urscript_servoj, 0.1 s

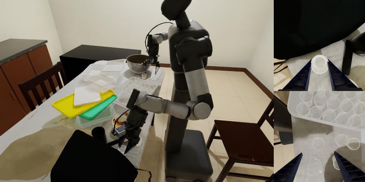R joints 10 -75 1 -142 -75 74 -127, 198 -250 94, 5 34 -94, 99 -16 0, 85. L joints 10 27 17 -121 7 84 43, 289 498 36, 37 46 -81, 78 -63 0, 43. Camera 151 946 707, 12 -82 -56, -99 -14 0
servoj([0.1812, -1.3073, 0.0192, -2.4728, -1.3011, 1.2867, -2.2192]) # right
rq_move(45) # right
servoj([0.1723, 0.4639, 0.2969, -2.1144, 0.1194, 1.4585, 0.7528]) # left
rq_move(149) # left

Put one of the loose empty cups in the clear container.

servoj([0.1824, -1.3075, 0.0189, -2.4737, -1.2998, 1.2867, -2.2189]) # right
rq_move(57) # right
servoj([0.1751, 0.4625, 0.2968, -2.1354, 0.1186, 1.4765, 0.7502]) # left
rq_move(163) # left
